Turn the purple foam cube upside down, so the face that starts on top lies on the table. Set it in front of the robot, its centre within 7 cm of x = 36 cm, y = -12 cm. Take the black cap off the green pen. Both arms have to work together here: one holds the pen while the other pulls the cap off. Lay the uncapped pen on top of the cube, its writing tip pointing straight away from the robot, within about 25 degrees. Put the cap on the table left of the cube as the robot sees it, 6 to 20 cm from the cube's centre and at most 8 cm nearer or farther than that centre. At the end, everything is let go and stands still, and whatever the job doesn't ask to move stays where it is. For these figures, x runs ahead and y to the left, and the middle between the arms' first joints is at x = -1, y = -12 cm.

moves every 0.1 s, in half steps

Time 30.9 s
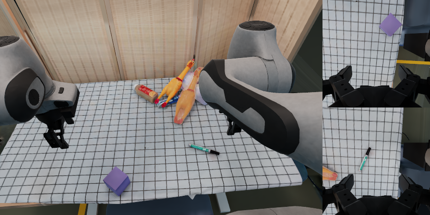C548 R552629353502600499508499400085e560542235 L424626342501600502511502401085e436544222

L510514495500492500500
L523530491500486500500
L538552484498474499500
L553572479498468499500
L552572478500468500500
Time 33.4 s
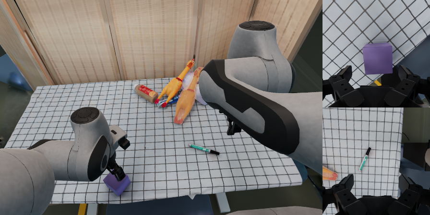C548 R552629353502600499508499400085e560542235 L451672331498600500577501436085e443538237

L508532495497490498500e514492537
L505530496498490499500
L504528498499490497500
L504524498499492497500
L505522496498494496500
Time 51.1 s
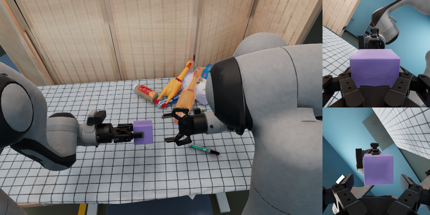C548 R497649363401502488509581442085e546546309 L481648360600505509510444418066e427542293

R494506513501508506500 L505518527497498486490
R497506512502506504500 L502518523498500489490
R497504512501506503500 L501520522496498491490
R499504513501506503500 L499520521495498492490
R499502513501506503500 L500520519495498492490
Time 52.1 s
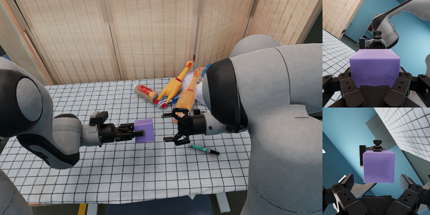C548 R496650364400500491505581442085e545547311 L482651364600499509507442419066e426546301

L499496497
L499492497
L499492497
L499494497
L499494497
L499494497
L499494497
L499494497
L499494497
L499496494
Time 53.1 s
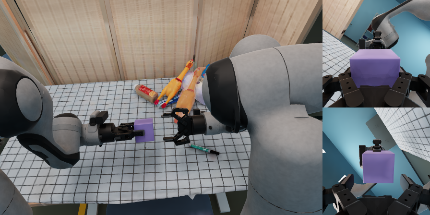C548 R496650364400500491505582442085e545547311 L482650364600499509507443418066e426546300

L499498494
L499502494
L499502494
L499502497
hold
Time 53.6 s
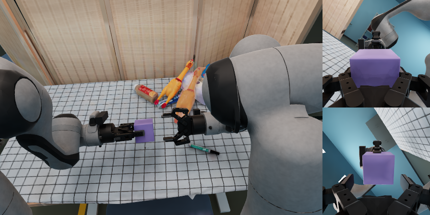C548 R496650364400500491505582442085e545547311 L482650363600499509507443418066e426546300

hold
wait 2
R482502495
R462508493
R444508491
R441512489
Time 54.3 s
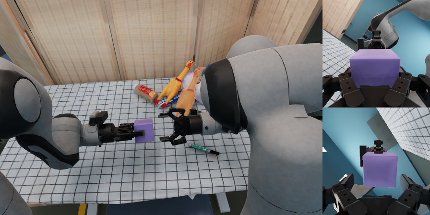C548 R492649364400499491504582442085e544547311 L482650363600500509507442419066e426546300

R444514488
R461512490
R470510491
R477510492
R478508493499504494500
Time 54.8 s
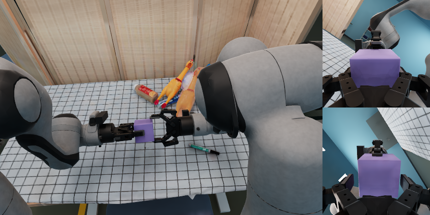C548 R485650363400499490505582443085e542547311 L482650363600500509507442419066e426546300

R479508492
R479506492
R478504491
R482504491
R484502492
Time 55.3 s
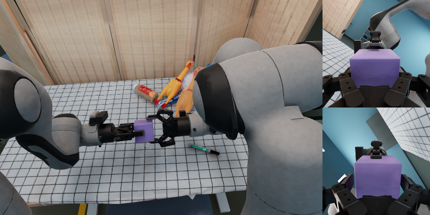C548 R482651363400499490505582443085e541548311 L482650363600500509507442419066e426546300

R485502493
R488502493
R491502492
R493502493
R495502492
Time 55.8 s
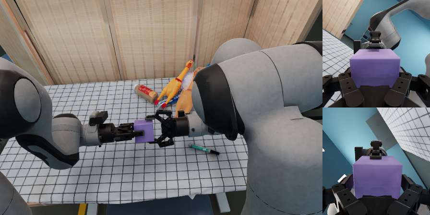C548 R481651363400499490505582443085e540547310 L482650363600500509507442419066e426546300

R497502493
R497498493
R499496494
R499494497
R502496501
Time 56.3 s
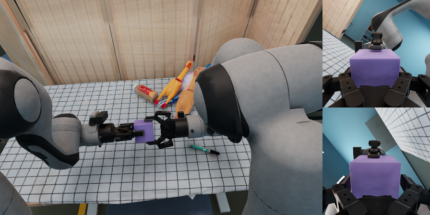C548 R480651362400501491506582443085e541546309 L482650363600500509507442419066e426546300

hold
R502502504
R501502503
hold
hold
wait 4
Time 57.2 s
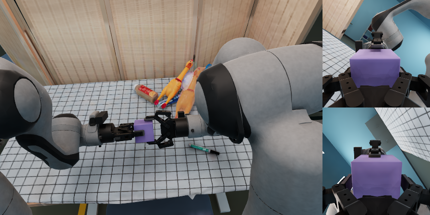C548 R480651362400501492506581442085e541546308 L482650363600500509507442419066e426546300

R502502501500500500460
R502502501500500500460
R502502501500500500460
R500502500500500500460
R500502500500498500460 L500500500500500500519
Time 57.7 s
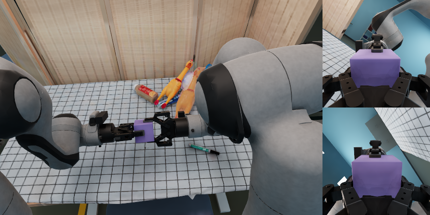C548 R480651362400501492506581442067e541546308 L482650364600500509507442419066e426546300

R500502500500498500460 L500500500500500500519
R513508501496498495460 L481500497500500500519
R528512501495500490490 L462500497500500500514
R527522498487500475490 L441502496491500506500
R521528492483498463490 L428502494485502512500
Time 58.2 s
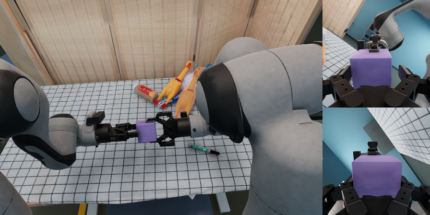C548 R483654363400507493510578438067e542545307 L477651364599502510509441420085e425545299

R512524484480498454490 L432500495477500518494
R510522485478502448490 L444496495472500522494
R508514479479504451490 L456496495468498527491
R509510475480506454490 L464496494467498529500
R510512473480506454490 L466498490466496531493
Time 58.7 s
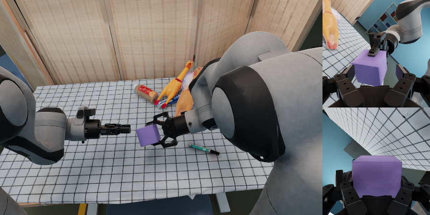C548 R484661364408538494530561426067e545541298 L467651366598518510520428433075e425542292

R511518471481508452490 L467502489466496531500
R510520473481510452490 L466506486466494531493
R509520475481510452490 L467508484466492531500
R508520477483512452490 L467510484467490529493
R508522479485512453490 L467510484467490529500
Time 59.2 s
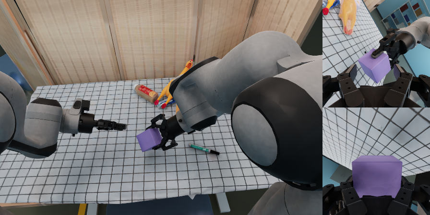C548 R484667362423564494538538416067e548538291 L461651367592538510538421452067e427539284

R510522480486514451490 L467510484467488529493
R512524481488516452490 L469510485467488529500
R512524484491518451490 L469510485469486530493
R511522486491518451490 L469510485468486532500
R511522486492520452490 L469510485470484533493
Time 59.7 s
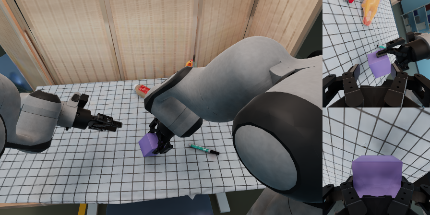C548 R485673360447585495535516408067e546538288 L454652368582556509557422473058e428537277

R512522489494520454490 L469510485471484531500
R512526489497522453490 L469512485471482531493
R513530491498522451490 L469514485472482532500
R513534494499524452490 L470514483475482529494
R511538498501524451490 L475514484478484527500
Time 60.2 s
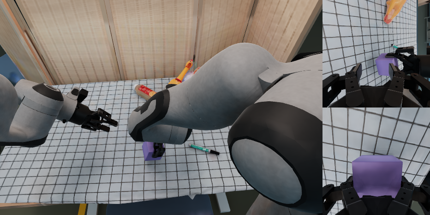C548 R487678357475597496522502402067e544538287 L448653370569572508572431495049e430536272

R510538499503522454490 L478512482482488522500
R508538503503522457490 L483512482485490519500
R504538509504516467490 L486512481489494514500
R503536514503510476490 L490512482493496512500
R504534517502504482490 L491514480494498510500
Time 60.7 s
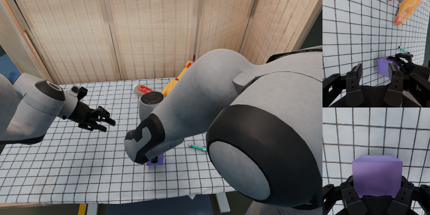C548 R488684355496600499508499400067e538540290 L445653370562578508578437505048e430536270

R505526518501500487490 L494514480495500508500
R504522517502498489490 L495512478496502507500
R502520515503498492490 L496512481496502507500
R500518514503496495490 L494512480496500507500
R499514513503496495490 L496508483497500505500
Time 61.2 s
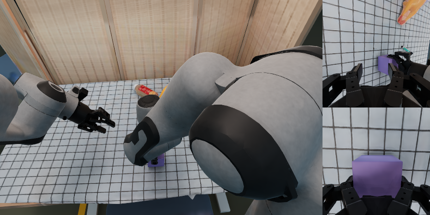C548 R489688355500600498506498400067e534541292 L445654369560580506579440507048e431535270

R499514513504496498490 L496504488
R496514514 L494502494498500503500
R496512514 L494500498
R495510511 L496500502
R494506510
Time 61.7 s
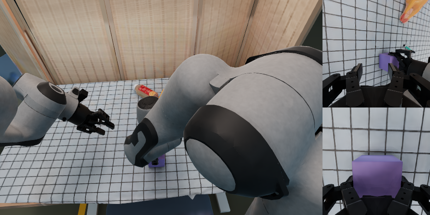C548 R489690356501600499506499400067e532542293 L444654367559581506581441507048e431535269

R494504510
R494502510
R494502510
R494504510
R497504508
R501504506
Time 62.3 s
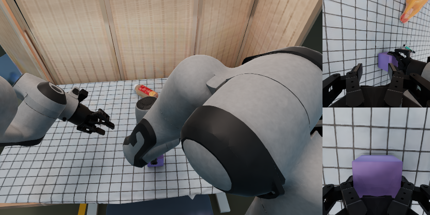C548 R488690357500600500507500400067e532542293 L444654367558581506581441507048e431535269

R504502505
R505500503
R505498503
R503496502
R502496501
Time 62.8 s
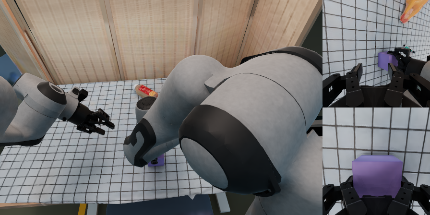C548 R488691357501600500508500400067e531543294 L444654367558581506581441507048e431535269

hold
R499496497
R499496497
R499496497
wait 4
R501496498500500500519
R501496498500500500519
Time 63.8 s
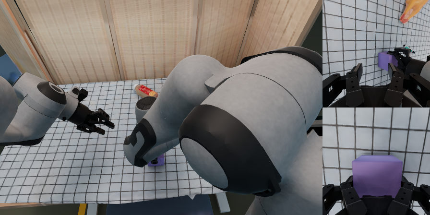C548 R488691357501600500509500400069e532542293 L444654368558581506581441507048e431535269

R501474498500500500519
R502452497498500499513
R502412497498506499500
R503380495497512501500
R531372500499520502500
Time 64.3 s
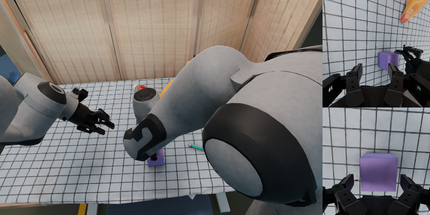C548 R488679359502600500508500400085e539539289 L444655368558581506581441507048e431535269

R559380504499526502500
R586420507499526502500
R600462507499526502500
R604494504497522501500
R574510495496516500500
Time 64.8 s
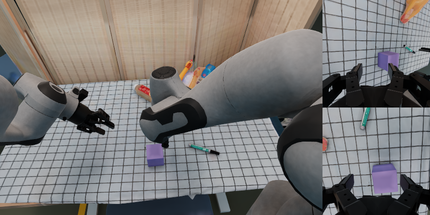C548 R503665363500600501495501400085e556536281 L444655368558581505581441507048e431535269

R569514496497516498500
R571510500498514499500
R584508506498516499500
R566506501499514502500
R570506502499514502500
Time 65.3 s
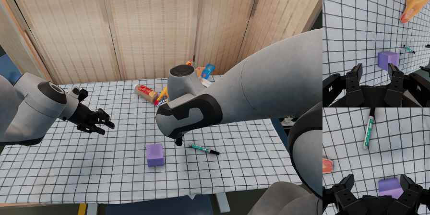C548 R517666366502600500486500401085e559535280 L444655368558581505581441507048e431535269

R572508503499514502500
R584512506499514502500
R563512502499510502500
R561526501500512504482
R556538502501514503482
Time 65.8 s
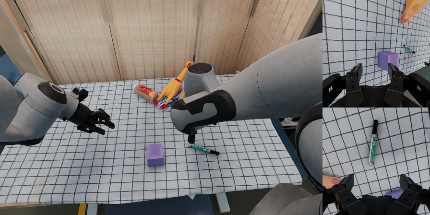C548 R530668368502600500477500403077e562535280 L444655368558581505581441507048e431535269

R557548503501516503483
R546544503499512502500
R534552503499510502486
R521554504499510502486
R512556503499510502487
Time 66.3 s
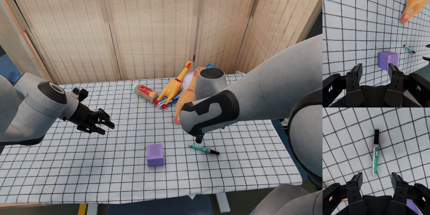C548 R537673369501600500470500405053e561536282 L444655368558581505581441507048e431535269

R511554502497508501500
R508550503498508499493
R508544503500506500492
R505540503499506502493
R503536502499506502500
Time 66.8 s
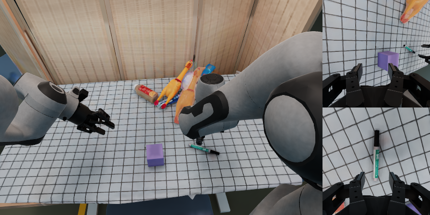C548 R538679369501600500467500405046e557536287 L444655368558581505581441507048e431535269

R503534499
R502534501
R500530500
R500526500
R498522499
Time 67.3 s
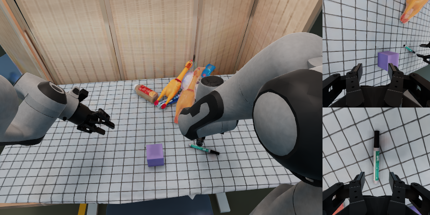C548 R539681370501600500466500406046e555537289 L444655368558581505581441507048e431535269

R498518499
R497516501
R496516500
R498516499
R497514498
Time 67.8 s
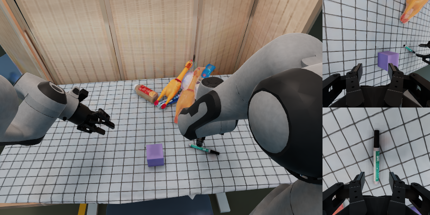C548 R539682370501600500466500406046e554537290 L444655368558581505581441507048e431535269

R497508498
hold
hold
R501496503
R502494501
R502494501
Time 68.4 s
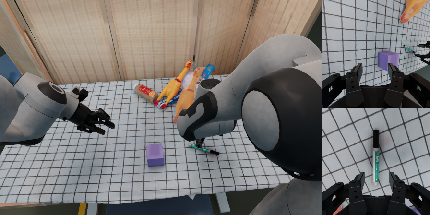C548 R539684369501600499466500406046e553538291 L444655368559581505581441507048e431535269

R499496502
R497496501
R497496501
R497496501
R499496502
R499496502
R499514502500502500493
R498534503500500500493
R499534502500500500494
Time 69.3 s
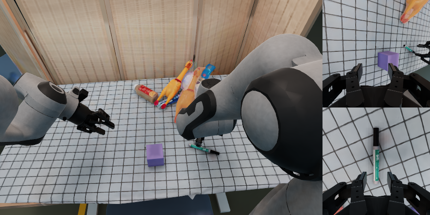C548 R538684370499600500465500406039e552538292 L444655368559581505581441507048e431535269

R502550501
R503556499
R503556499499500494500
R504554500499500494500
R508548503499500494500
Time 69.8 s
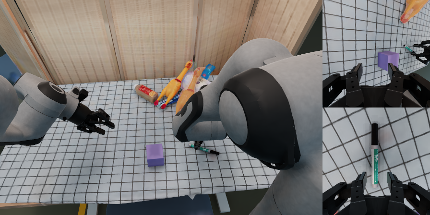C548 R537690369498600500465500406039e546540296 L444655368559581505581441507048e431535269

R508542505
R510532506
R509530508
R509530508
R507530507
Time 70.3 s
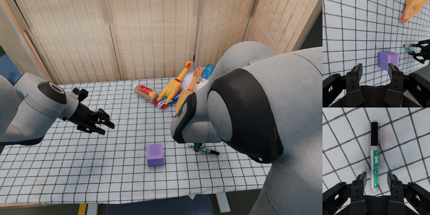C548 R537694369499600500465500406039e543542299 L444655368559581505581441507048e431535269

R508530505
R508526505
R508522505
R508518505
R507518507
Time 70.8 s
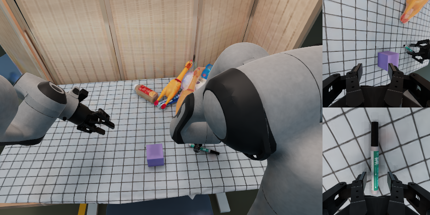C548 R538695370499600500465500406039e542542301 L444655368559581505581441507048e431535269

R507516504
R505512503
R503508502
hold
hold
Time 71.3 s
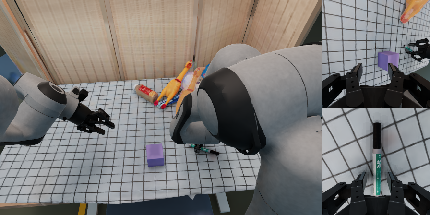C548 R539698370501600499465500406039e541544304 L444655368559581505581441507048e431535269

R498496499
R498494499
R498496499
R498496499
R498496499
R498496499
R498496499
R498496499
R498494499500500500461
R498494499500500500461
R499494497500500500462
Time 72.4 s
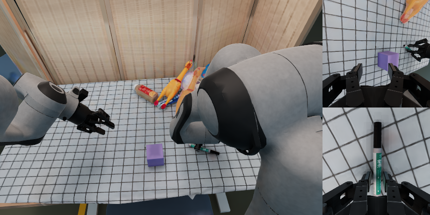C548 R538697371501600500465500406019e541544304 L444655368559581505581441507048e431535269

R499496497500500500477
R500498496500500500486
R500500496498500499486
R502476494497496501486 L506498499
R500452493499492502490 L510496499
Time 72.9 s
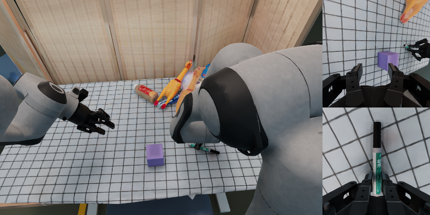C548 R539696371501600500466500406014e542543302 L445654368559581505581441507048e431535269

R495434492498478506490 L514492500
R488424490500468512490 L519490500
R484426485500458514490 L525488502
R486430481500450514490 L529486502
R490434479500448514490 L537482502
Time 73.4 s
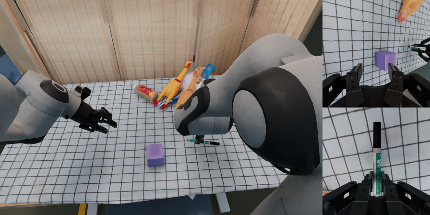C548 R536684371494600500488499401014e551538292 L448653368559581505581441505048e432535268

R495438482502446515490 L543480503
R498438485503446514490 L547478504498494499500
R500440486505446515490 L549478505498494499500
R495442485506448513490 L552480507498494499500
R492444483508448514490 L554480508499492497500
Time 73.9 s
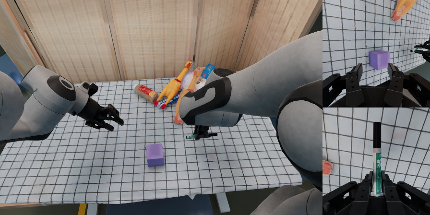C548 R533672370484599499522503403014e560536283 L455649368558581504581442505048e433535265

R486450481508448514490 L556484509499492497500
R482456479508448514490 L556486512499492497500
R476462478510448514490 L555490514499492497500
R468468475512448515490 L556492516501492498500
R458476473511448516490 L555496518501490498500
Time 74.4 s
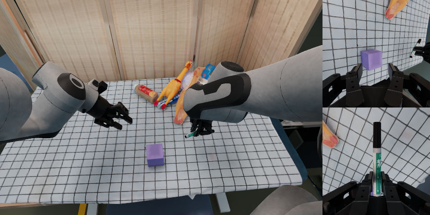C548 R530664368476597499553512416014e567536276 L464647368558581503581442504048e434535263

R450480471511450516490 L553498517501490498500
R444486469512450519490 L549500517501490498500
R439490469513450520490 L546502517501492498500
R438492468514452519490 L540506516499492497500
R439494469516452520490 L537508516499492497500
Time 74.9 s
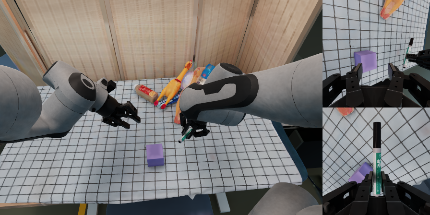C548 R520662363467594497575524439014e572536273 L471646368558581503581442504048e435535263

R438494470519454519490 L533510519499490497500
R439494473520454520490 L530514519499490497500
R440494476522454518490 L529516518499490497500
R440494476522454518490 L527518517499492497500
R440494476523456519490 L525522516498492499500
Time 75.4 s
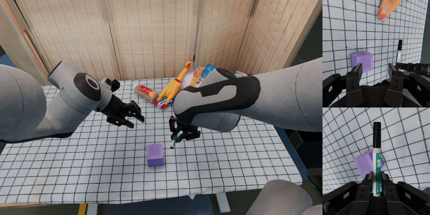C548 R509661358458591495587539469014e576537274 L475646368558581504581442504048e436535263

R440494476523456519490 L523524517497492498500
R441494474525458521490 L523526517497492498500
R442492475525458521490 L522526518497492498500
R445492479520468520490 L520526517497490498500
R449494484515478517490 L519524519497490498500
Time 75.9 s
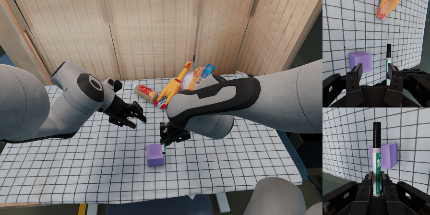C548 R499660354449586495586551499014e580538277 L477646368558581504581442504048e436535264

R454496490512486515490 L517524518497492498500
R465498495510490511490 L515522517497492498500
R473498497506494509490 L515522517498492496500
R477498499505498508490 L514522519498492496500
R478498501502500508490 L514522519497492498500
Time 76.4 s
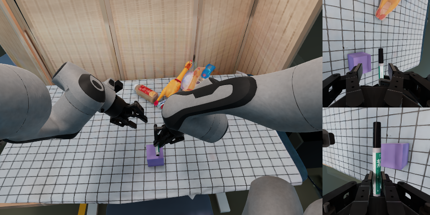C548 R493659352445583494583555506014e581539280 L478647369558581505581441505048e436535264

R477498502502500508490 L514522516498494499500
R478496505503502507490e491498511 L511516512
R477496507503502507490e489498510 L510506511
R483496508504502505490 L505498510
R488496511 L504494509
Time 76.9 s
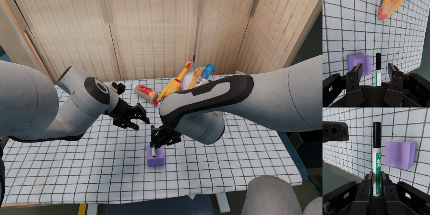C548 R490659351442581494581558506014e581539281 L479651370558581505581442507048e437535267

R493498512 L504494509
R494498513 L502494508
R494498513 L503496507
R494498513 L502498504
R495498511
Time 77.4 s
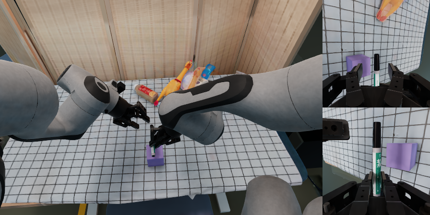C548 R489659351441581495581559506014e581539282 L480650371559581506580441507048e437535268

R499500509
R501502506
R502504504
R503504502
R502504501
R502504501
R502504501
R502504501
